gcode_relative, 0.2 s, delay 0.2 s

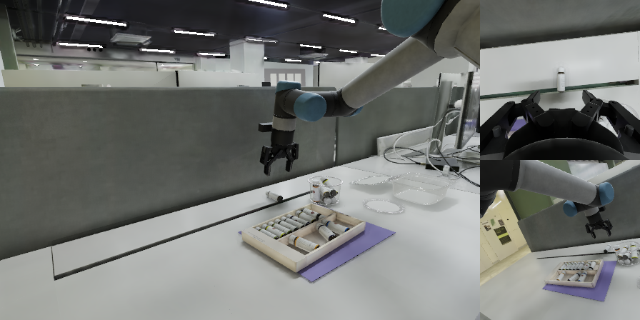R 829 -105 110, 17 -1 -99, -11 -99 -1, 85. Camera 181 540 361, 78 -58 -22, -60 -80 -3

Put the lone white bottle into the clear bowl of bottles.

G91 G1 X5.5 Y-0.5 Z-21.3 A-0.3 B-0.1 C-0.4 S72.9
